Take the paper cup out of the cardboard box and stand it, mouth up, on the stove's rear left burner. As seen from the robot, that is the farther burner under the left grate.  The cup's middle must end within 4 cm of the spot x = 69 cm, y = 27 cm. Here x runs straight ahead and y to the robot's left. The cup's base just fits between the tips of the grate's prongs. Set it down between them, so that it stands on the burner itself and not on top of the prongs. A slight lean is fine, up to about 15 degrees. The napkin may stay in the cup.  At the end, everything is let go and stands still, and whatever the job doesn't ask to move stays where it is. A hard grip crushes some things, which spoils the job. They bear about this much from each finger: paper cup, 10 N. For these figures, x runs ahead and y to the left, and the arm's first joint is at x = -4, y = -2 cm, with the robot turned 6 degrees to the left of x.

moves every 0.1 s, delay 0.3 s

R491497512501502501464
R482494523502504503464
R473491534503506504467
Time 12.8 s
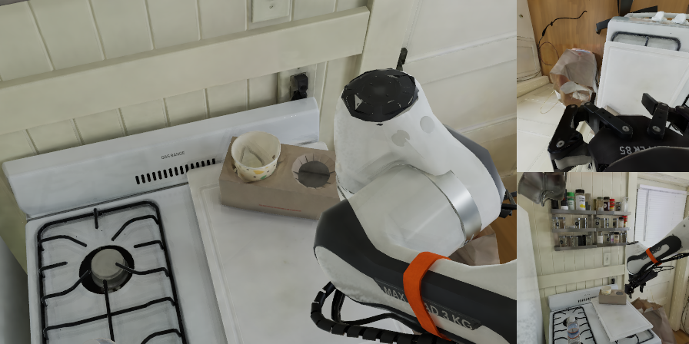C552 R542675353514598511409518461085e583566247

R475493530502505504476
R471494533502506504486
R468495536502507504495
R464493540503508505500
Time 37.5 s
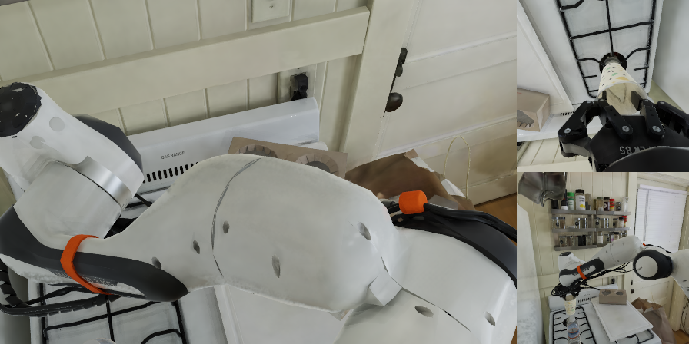C552 R433689372497597523400499491051e532599290

R489505509504502500500
R489505509504502500500
R490505507504502500500
R493504506503502500500
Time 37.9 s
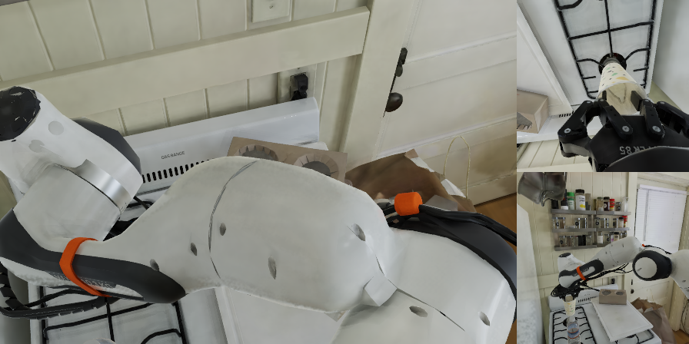C552 R433690373497597524400499491051e530601290

R497502504
R500499503
R501498502
R502498500
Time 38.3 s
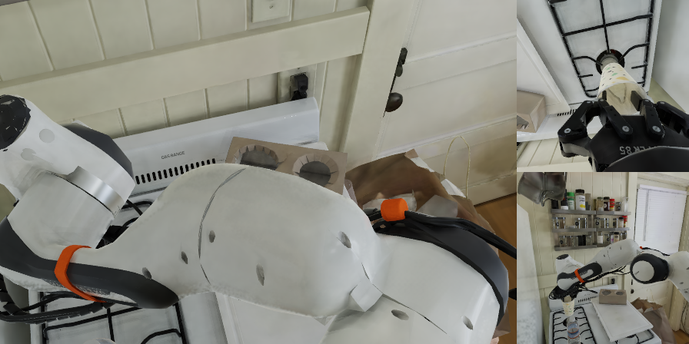C552 R430692374497596527400499493051e529603290

R502499499
R502500498
R502500498
R502500498
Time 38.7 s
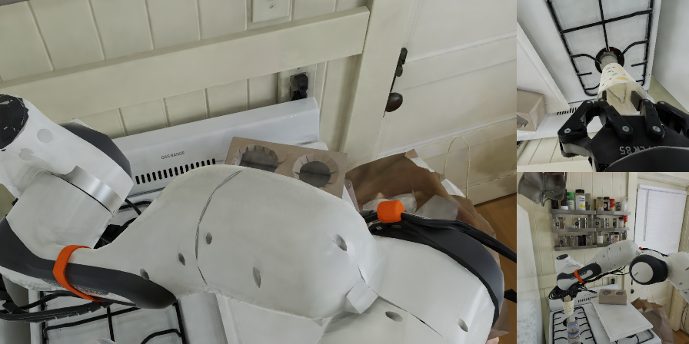C552 R430692375497596527400499493051e529603290

R502500498
R502500498
R502500498
R502500498
R502500498
R502500498
R502500498
R502500498
R502499498
R502499498
R501498498
R501498499
R501498499
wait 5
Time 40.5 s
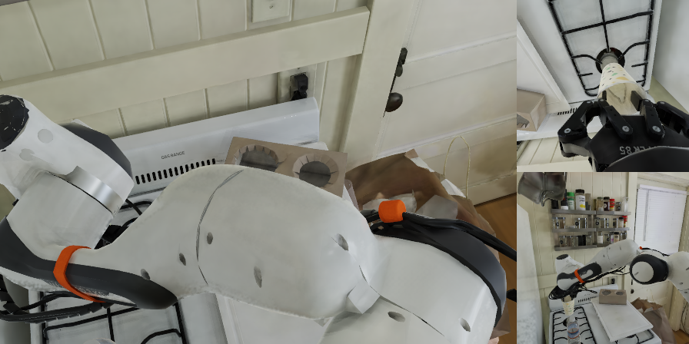C552 R430691375497596527400499493051e529603290

hold
R500503500
R500505500
R500510500
R499513500
R498515501
R496515503
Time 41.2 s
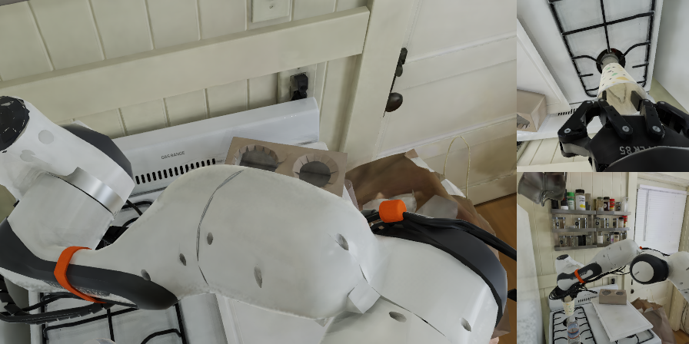C552 R431692374498596527400500493051e529603290

R495516504
R495518505
R494520506
R494520506
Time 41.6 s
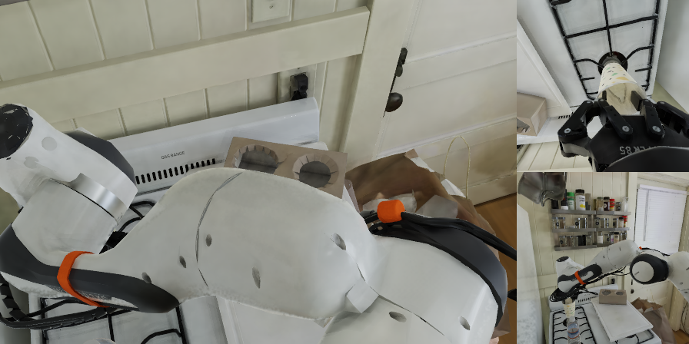C552 R432695373499597526400501493051e529603290

R495519507
R495522506
R495525506
R496528506
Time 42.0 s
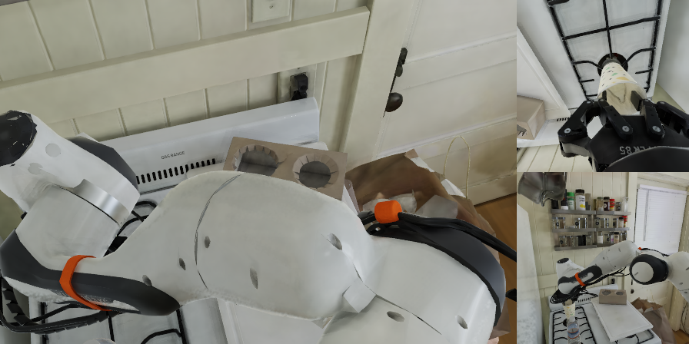C552 R432697373498597526400500492051e529603290

R496528505
R496529505
R497529504
R497529504
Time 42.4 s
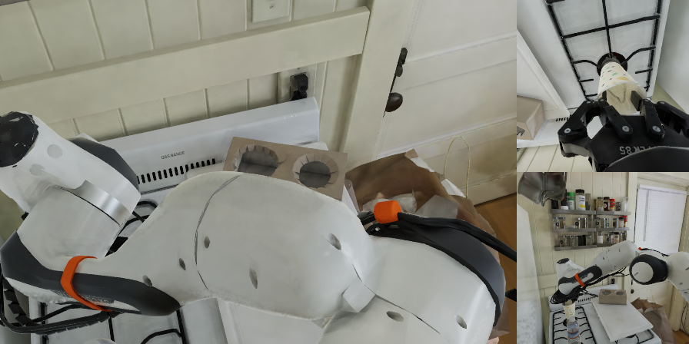C552 R431697373497596526400499492051e529603290

R497529504
R497529504
R497529504
R497529504
R497529504
R497529504
R498518503
R498508502
R498500502
R498493502
R496492504
R494492506
R493493507
R492496507
R493499507
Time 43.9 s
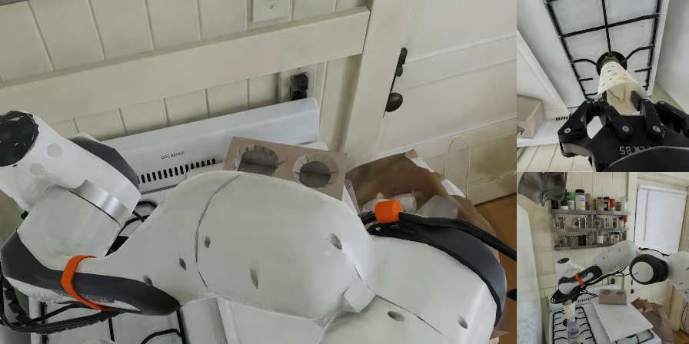C552 R431696374497596527400499492051e529603290

R493501506
R493503505
R493503505
R493503505
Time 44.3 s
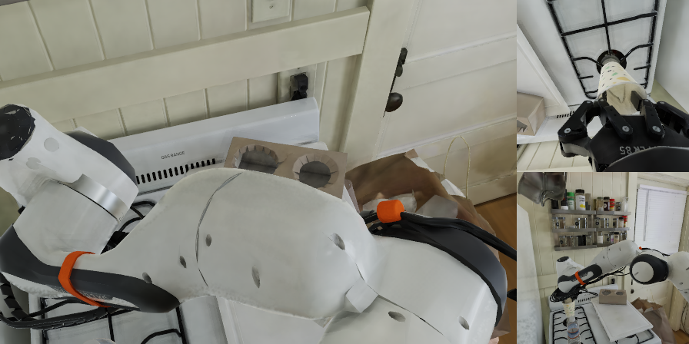C552 R431694374497596527400499492051e529603290

R493503505
R493502504
R494501503
R496499501
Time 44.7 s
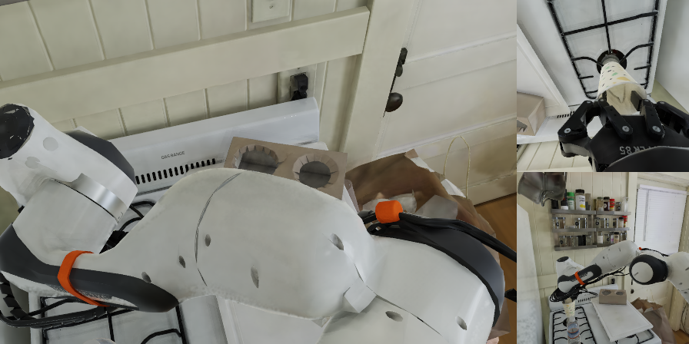C552 R431695375498596527400500493051e528604290

R498499500
R499498498
R500499498
R501499498
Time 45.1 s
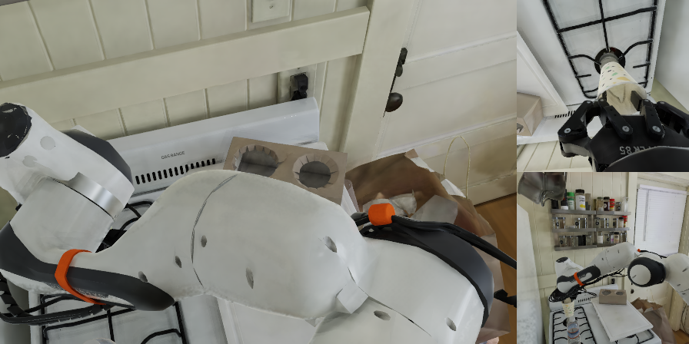C552 R429695376497596527400499493051e527606291

hold
hold
hold
hold
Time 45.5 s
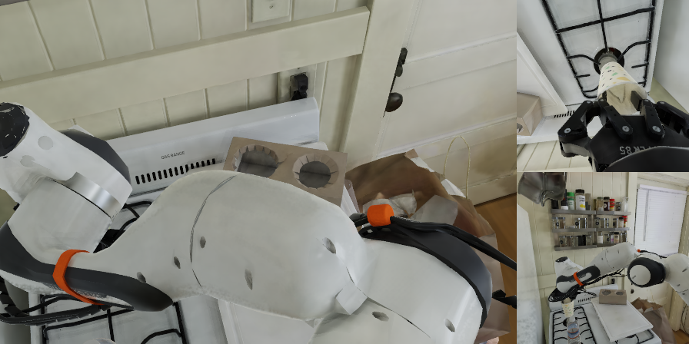C552 R429695375497596527400499493051e527606291

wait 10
R502501500
R501503500
R501504500
R500505501
R499506501
R499506502
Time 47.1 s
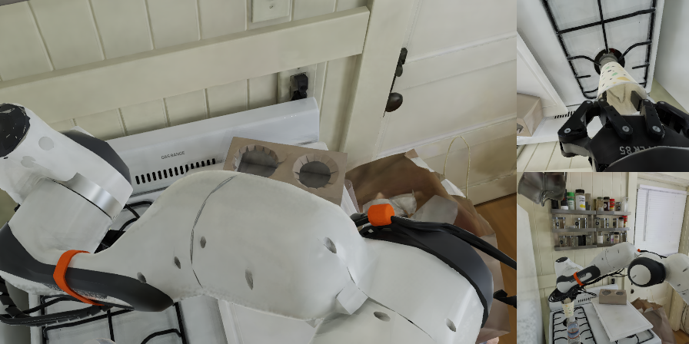C552 R429696375498596526400499493051e527606291

R498508502
R498510503
R497509504
R496510505
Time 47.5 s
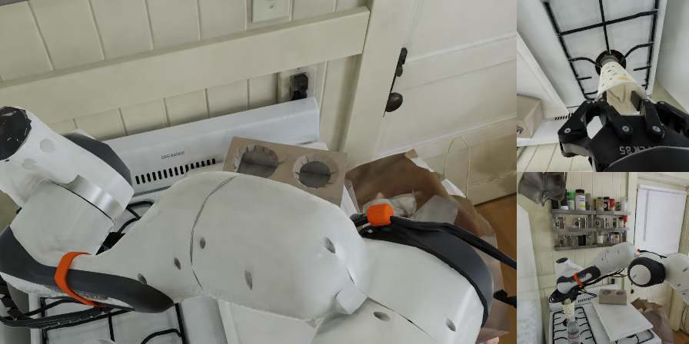C552 R430697374498597526400500493051e527606291

R495511505
R495512505
R494514505
R494515506
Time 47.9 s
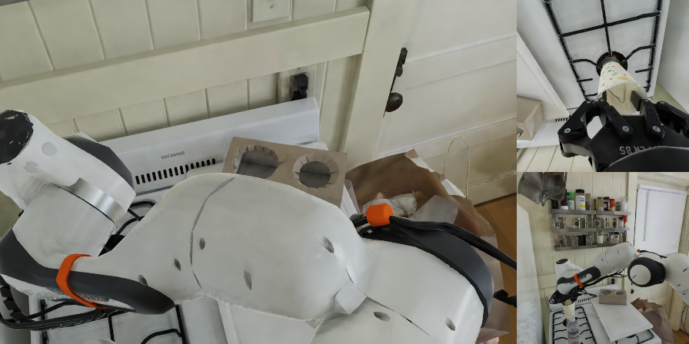C552 R431698374499597525400501493051e527606291

R493514506
R493514506
R493514506
R493514507
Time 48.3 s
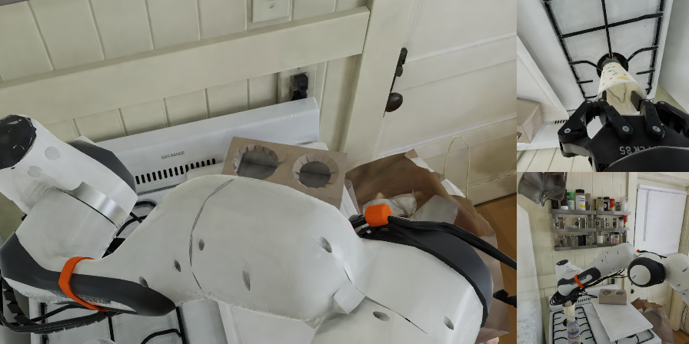C552 R431701374499597525400501493051e527606291

R493513507
R493511507
R493509506
R493508506
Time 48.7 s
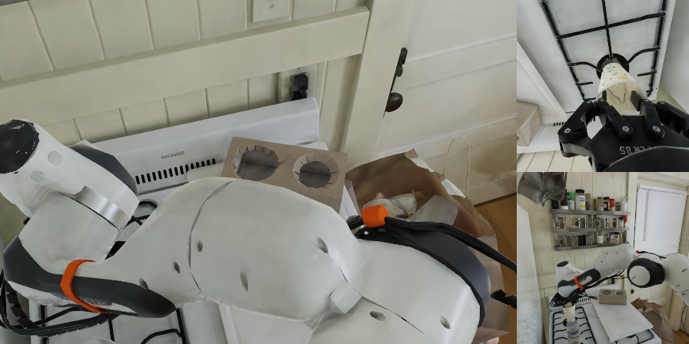C552 R431703374499597525400501493051e527607291

R493507506
R494506506
R495504505
R496501504
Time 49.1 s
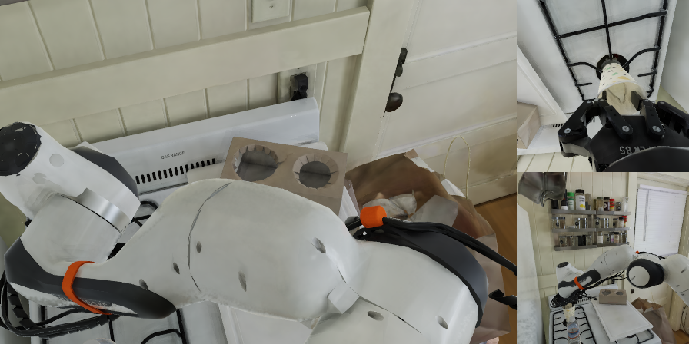C552 R431704374498597525400500493051e527607292

R500500500500500500500
hold
hold
hold
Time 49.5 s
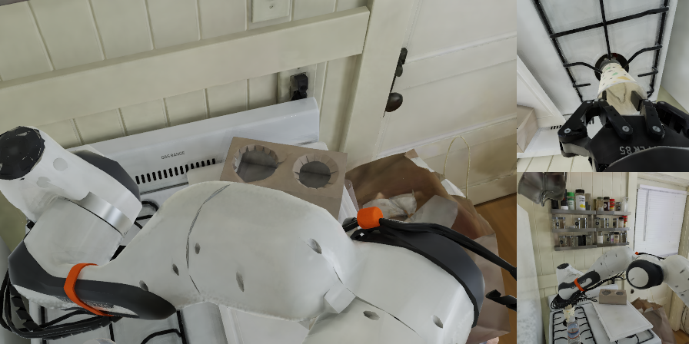C552 R430705375497597526400499493050e526608292

R500500500500500500494
R500500500500500500494
hold
hold
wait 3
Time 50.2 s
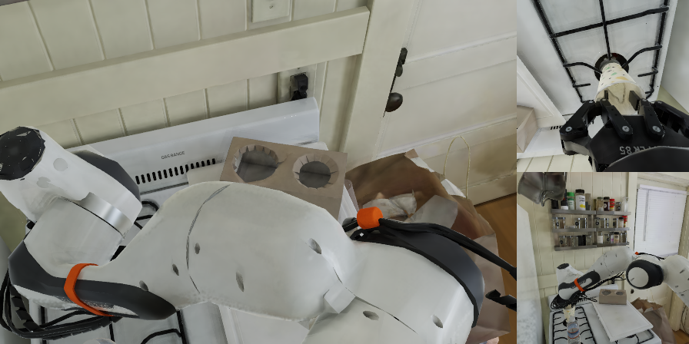C552 R430705375497597526400499493044e527608292

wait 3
R500493500
R500486500
R502471497
R505457493
R509450487
R513448482
R513461483
R513474485498499498500
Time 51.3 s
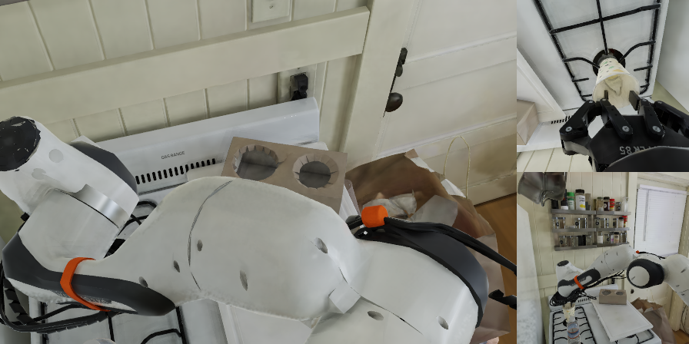C552 R429697376496596527400497494045e528606291

R512489487497499498500
R512497488497499497500
R511500488497499497500
R510499489497499498500
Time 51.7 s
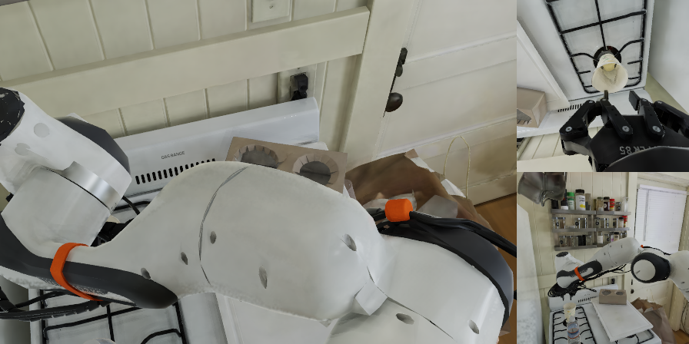C552 R429686374495596528400497494045e530601289

R509499489497499498500
R509498489497499498500
R508498490498499498500
R506497493
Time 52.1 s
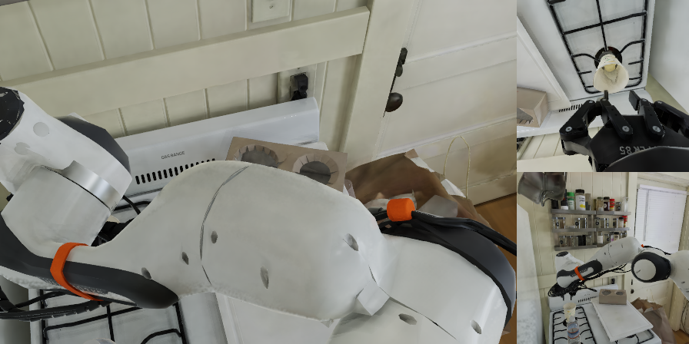C552 R430687373497596528400498494045e530600289

R504498495
R502499497
hold
hold
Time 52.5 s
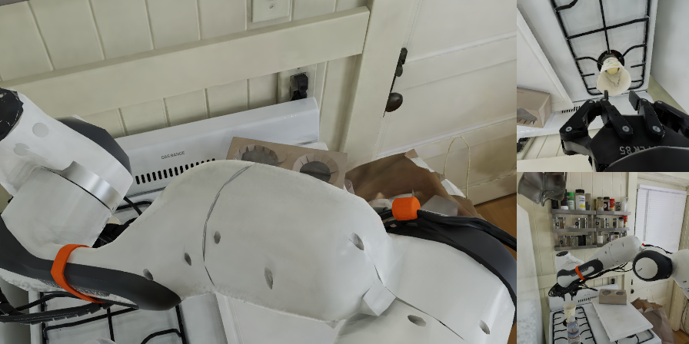C552 R432686371498596526400499494045e531599288

R499501502
R499501502
R499500502
R499500502
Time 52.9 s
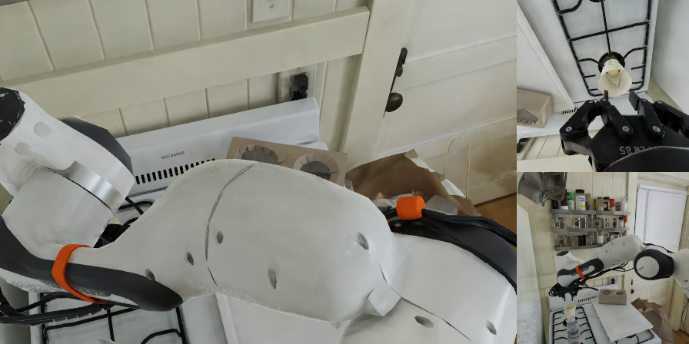C552 R433686371498597526400500493045e531598288

R499500502
R499500502
R499500502
R498500502
R498500502
R498500502
R498500502
R498500501
R498500501
R497500501
R497500501
R498501501
R498501501
R499502501
R499502501
R499502501
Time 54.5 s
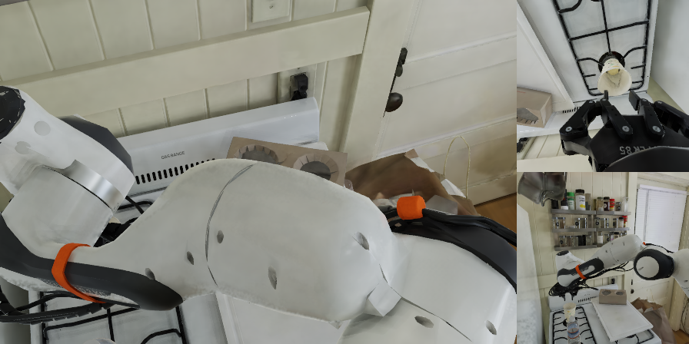C552 R432686371498597526400499493045e531598288

hold
hold
hold
hold
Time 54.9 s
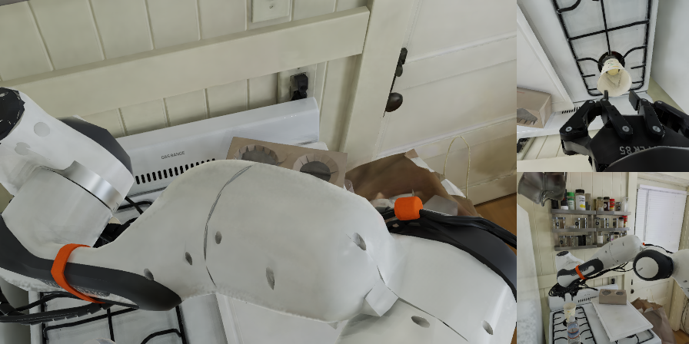C552 R432686371498597526400500493045e531599288

done
